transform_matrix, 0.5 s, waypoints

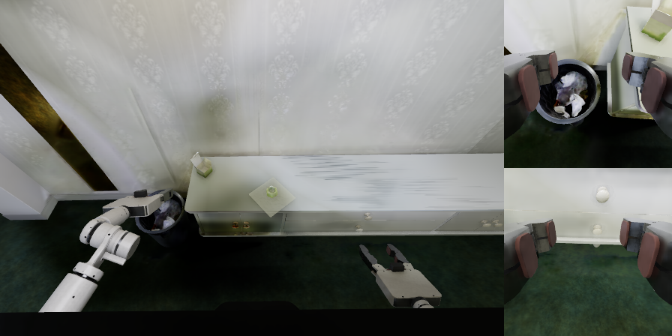R 434 -518 -54, 82 -1 -57, -1 -100 1, 101. L 653 438 82, 72 2 -69, 2 -100 -1, 102. Base. Camera 62 -3 983, 63 1 -78, -1 -100 -2
right matrix: 0.574 -0.010 0.819 0.434 -0.001 -1.000 -0.012 -0.518 0.819 0.005 -0.574 -0.054; gripper: 0.101
left matrix: 0.692 0.016 0.721 0.653 0.005 -1.000 0.018 0.438 0.721 -0.009 -0.692 0.082; gripper: 0.102
base: 0.000 0.000 0.000

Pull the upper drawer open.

right matrix: 0.574 -0.010 0.819 0.434 -0.001 -1.000 -0.012 -0.518 0.819 0.006 -0.574 -0.054
left matrix: 0.693 0.016 0.721 0.653 0.004 -1.000 0.019 0.438 0.721 -0.010 -0.693 0.082
base: 0.024 -0.011 0.000
